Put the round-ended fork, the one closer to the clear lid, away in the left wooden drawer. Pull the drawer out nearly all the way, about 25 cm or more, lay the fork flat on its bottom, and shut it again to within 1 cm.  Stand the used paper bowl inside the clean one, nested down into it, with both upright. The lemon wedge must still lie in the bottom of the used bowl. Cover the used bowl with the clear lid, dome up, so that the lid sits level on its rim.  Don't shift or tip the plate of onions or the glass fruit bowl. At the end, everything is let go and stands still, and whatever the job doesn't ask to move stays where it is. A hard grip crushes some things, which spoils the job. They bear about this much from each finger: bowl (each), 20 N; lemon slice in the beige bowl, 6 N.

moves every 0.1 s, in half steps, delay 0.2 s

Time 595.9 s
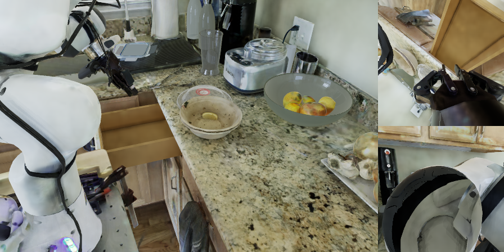C537 R450640489553584487442548566035e441510407

R601500622530552550500
R596510629530554550500
R588516626530550547500
R581518624527544543500
R561516602524532534500
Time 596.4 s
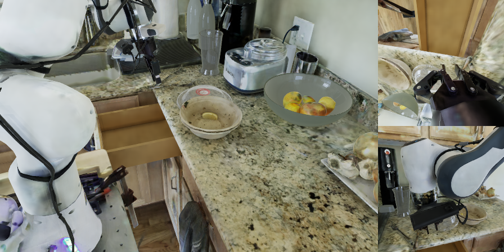C537 R471636507520597489465518592035e455516408

R544512584519524526500
R523508557514512516500
R509502539508502510500
R504498524506498506500
R502496515505496503500
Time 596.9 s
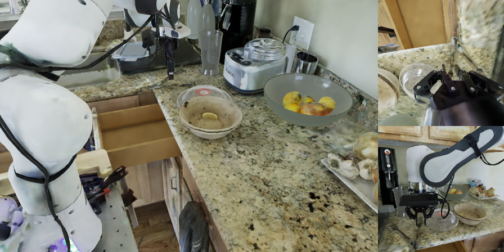C537 R481639521502600498485503599035e464527412

R506496509503496502500
R506496506
R507498504
R506498501
R504500500
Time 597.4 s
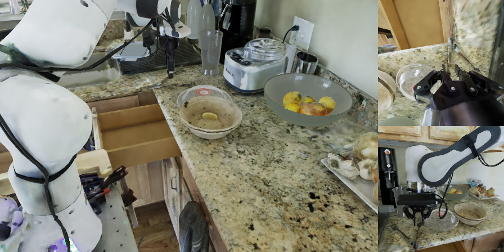C537 R481639523500600499485501599035e465529413

hold
hold
hold
hold
hold
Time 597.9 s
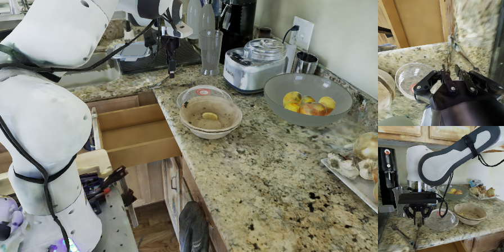C537 R481638523500600500483500599035e465529413

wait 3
R500520500
R501538503
R500556504
R503568507
R506564509
R510558511500502496500
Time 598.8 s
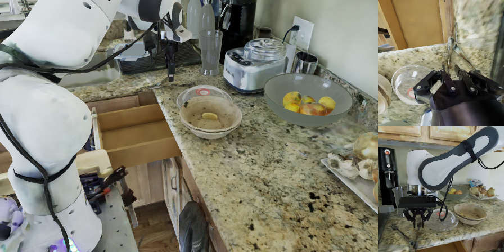C537 R480643523498600500483500599035e466531413

R510538511500502493500
R510520511500500493500
R509504508498500492500
R500500500500500500500
hold
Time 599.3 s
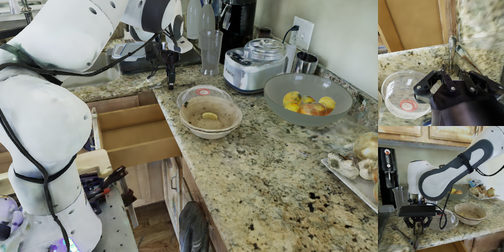C537 R480652524496600500484499599035e467536415

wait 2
R500500500499500497500
R503498499498500492500
R503498499498500492465
R503498499498500492465
R504498500498500492469
R507492497498500492480
R507494497498500492490
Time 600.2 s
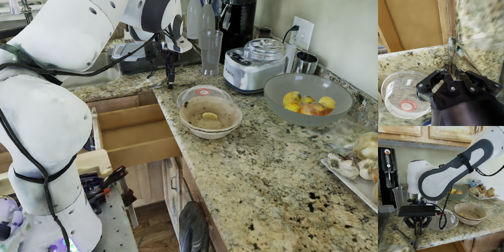C537 R479652524496600501484499599016e467536415

R507494497498500492493
R508494495498500492493
R508494495498500492493
R508494495498500492493
R508494495498500492493
R508494495499502494493
R505494496
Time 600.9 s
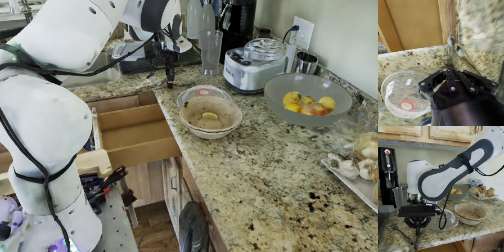C537 R479652524497600501483499599007e466536416

R503476495
R500458496
R489436484498496499493
R477424469497490501493
R449438438494478501493
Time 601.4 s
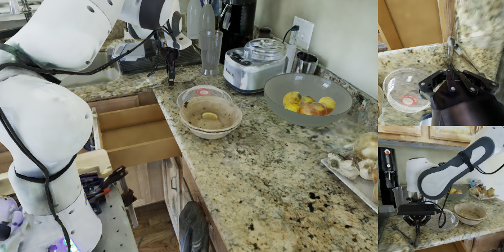C537 R481648525500600502484499599007e465534415

R427456414494466501493
R402476385495450504493
R390488370497442505493
R386494358500436504493
R387492353500436504493
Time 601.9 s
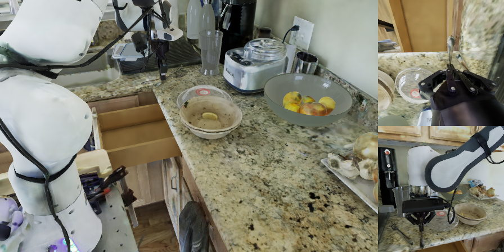C537 R471640516502600500469501595007e462521409

R387488353501434503493
R389484357501434503493
R399494371503438502493
R411504383503442502493
R438536414503454502493
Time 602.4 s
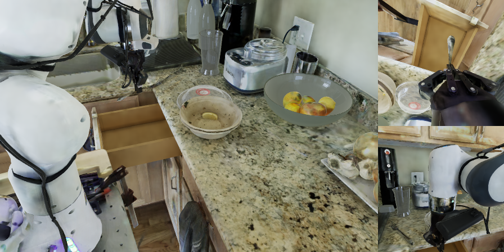C537 R449641493501600498436502577007e459507399

R459562441503466502493
R483592475504478505493
R494614499504486505493
R498632518504492505493
R496642526502496504493
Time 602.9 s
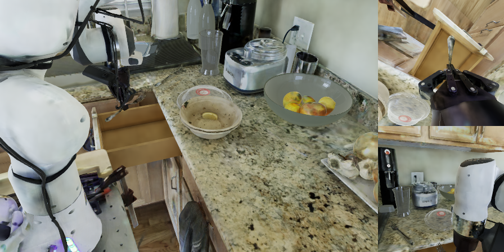C537 R441651476502600499421503561007e456504397

R492644535
R493644541
R492626542
R492608540
R491582537
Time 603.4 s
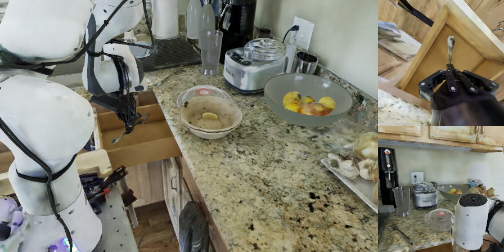C537 R442675475502600498419502559007e458518409

R489564536
R490550534
R490546531
R489534529
R489524526
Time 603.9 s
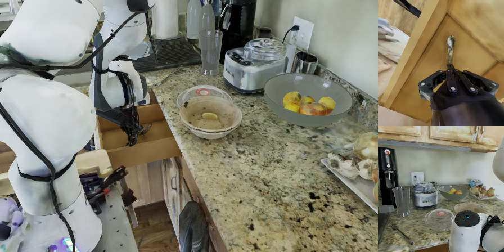C537 R443688476501600498419502559007e458528415

R490516524505500503519
R490512524505500503519
R489510521503500502518
R490512520503500502508
R489510517
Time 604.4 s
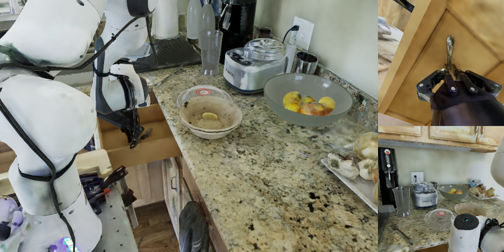C537 R443690477501600499419501559022e458531417

R490510512
R493506507
R495502504
hold
R498496499
